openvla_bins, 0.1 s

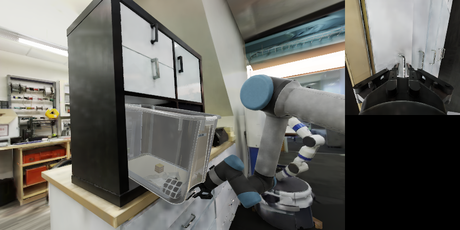R 112 408 742, -57 70 43, 56 72 -41, 22. Camera 281, -6 -100 4

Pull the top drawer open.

128 129 128 127 128 128 1
